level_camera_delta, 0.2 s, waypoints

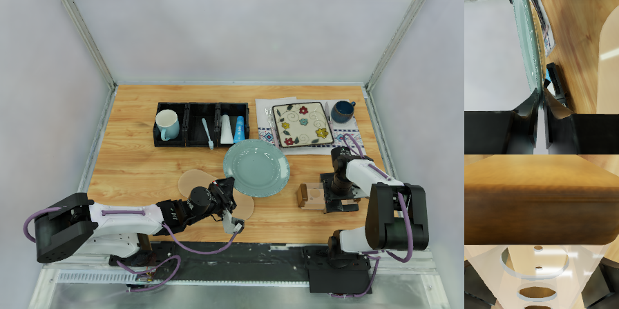R 318 929 362, 15 99 -1, -1 -1 -100, 84. L -8 814 374, 75 39 54, -32 92 -22, 7. Camera 947, -1 86 51, 100 1 0

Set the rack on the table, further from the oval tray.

R500456502501500499501 L509505497504504491493
